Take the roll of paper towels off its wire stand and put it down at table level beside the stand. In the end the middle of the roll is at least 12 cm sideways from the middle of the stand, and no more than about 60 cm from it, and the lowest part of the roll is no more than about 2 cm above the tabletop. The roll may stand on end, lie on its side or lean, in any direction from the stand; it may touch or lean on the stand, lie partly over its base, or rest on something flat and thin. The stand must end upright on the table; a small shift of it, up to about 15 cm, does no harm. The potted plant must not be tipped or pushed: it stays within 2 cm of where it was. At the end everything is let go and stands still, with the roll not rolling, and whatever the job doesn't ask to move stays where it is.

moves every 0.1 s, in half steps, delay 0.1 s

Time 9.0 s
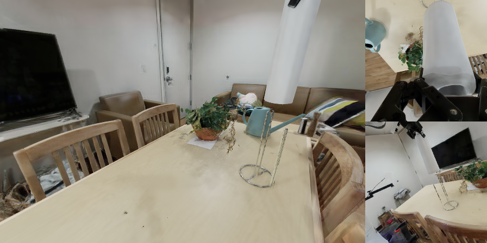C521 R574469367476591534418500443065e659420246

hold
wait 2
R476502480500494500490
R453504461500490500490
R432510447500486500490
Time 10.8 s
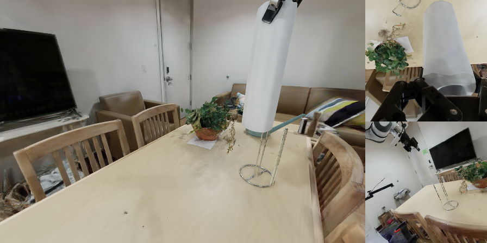C521 R547483346472591530432503427065e656420247

R471574472497486507490
R473586472497484507490
R478572475497486507490
R482576479499488506490
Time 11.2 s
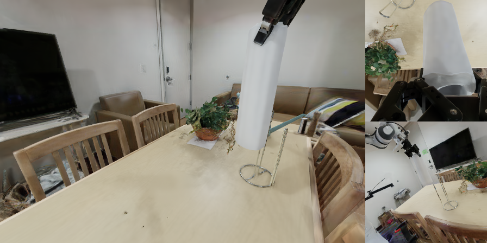C521 R543494343470591528436502424065e654420249

R487580482499492506490
R489590484499494506490
R491574485499494504490
R494576487499496504490
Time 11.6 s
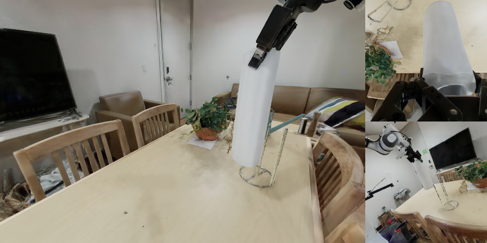C521 R542504342469591527437502422065e652420251

R494580489499496504490
R496590490499496506490
R498574490499496504490
R498578490
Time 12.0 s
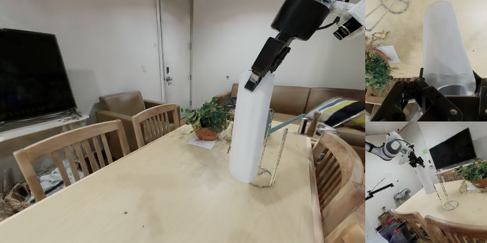C521 R541517341469591526438501422065e648420255

R499580492
R499588492501496504490
R499574492
R499570492
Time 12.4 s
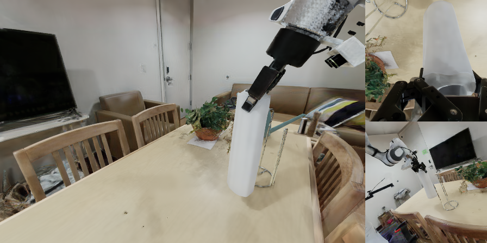C521 R541529341469591526438501422065e644421259

R499560494
R501554496
R503548495
R504540497
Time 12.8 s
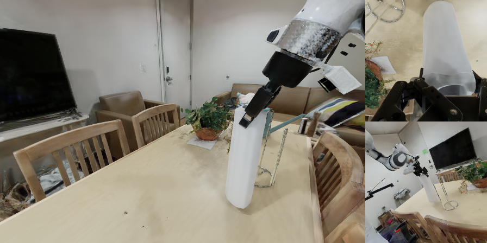C521 R540539340468591525438500422065e639422264

R504532497
R504526497
R506522497
R506518497
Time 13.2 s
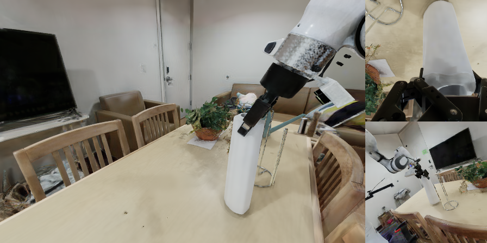C521 R540543340468591525438499422065e637423266

R508518497
R508520497
R508514497
R508510499
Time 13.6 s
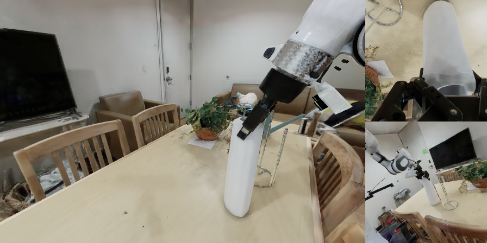C521 R540546340468591525439500421065e636423268

R508504499
R508500499
R508500499
R508500499
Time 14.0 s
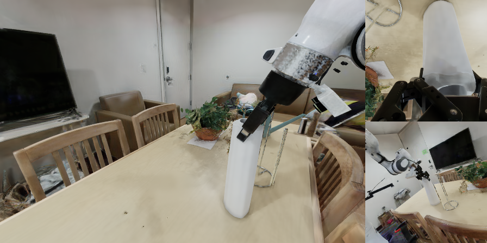C521 R540547340468591525439500421065e635424268

R508500499
R508500499
R506498499
R506498499
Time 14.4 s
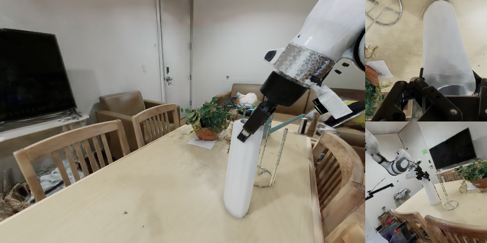C521 R540547340467591525439500421065e635424268

R506498499
R504498497
R504498497
hold
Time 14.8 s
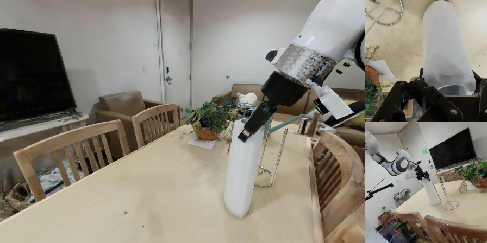C521 R541547340467591526439500421065e635423268

hold
hold
hold
hold
R498498500500500500519
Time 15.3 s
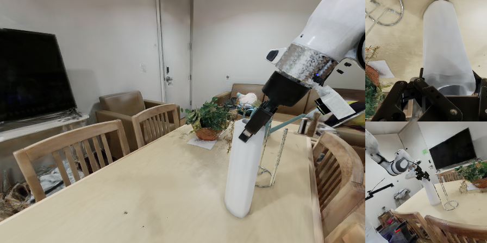C521 R541547340467591526439500421065e636423268

R498500500500500500519
R498500500500500500519
R498500500500500500512
hold
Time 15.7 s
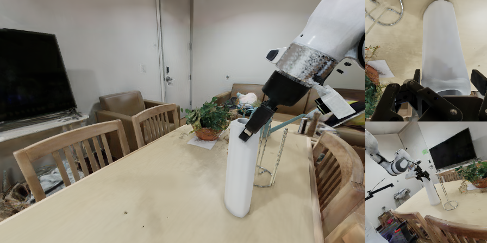C521 R541547340467591526439500421082e636423268

hold
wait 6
R505482495
R511464490
R523428482
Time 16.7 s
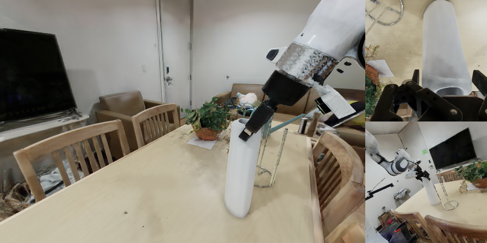C521 R541546340467591526439501421084e637423267

R534400472
R545380464
R552372457
R542408462
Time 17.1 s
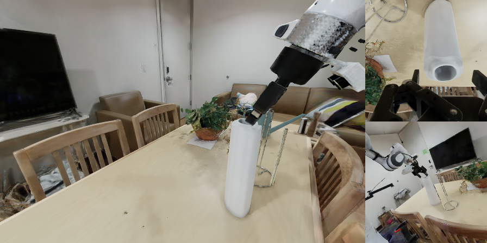C521 R544533339468591527439501421084e644421259

R532448470
R519486479
R510506486
R505512491
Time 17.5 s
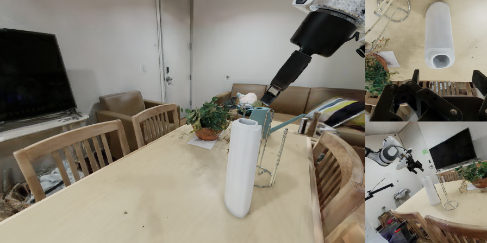C521 R548523335467590528439502421084e653420250

R501508494
R499506496
hold
hold
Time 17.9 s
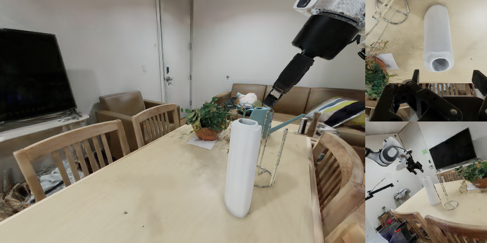C521 R549524334467591526439501421084e653420250

hold
hold
hold
hold
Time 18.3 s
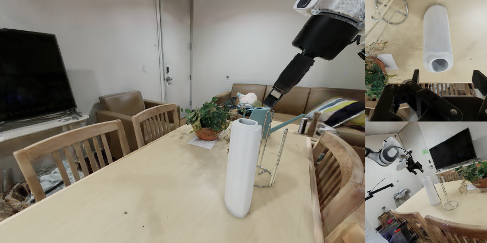C521 R549524334467591526439500421084e653420250

hold
hold
hold
hold
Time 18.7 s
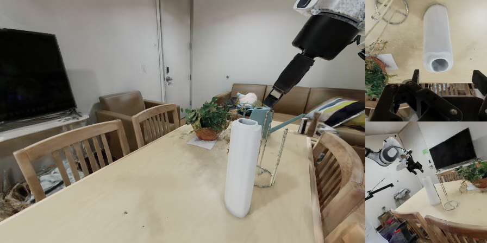C521 R549524334467591526439500421084e653420250

hold
hold
hold
hold
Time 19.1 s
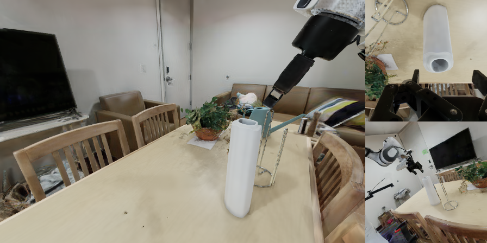C521 R549524334467591526439500421084e653420250

done
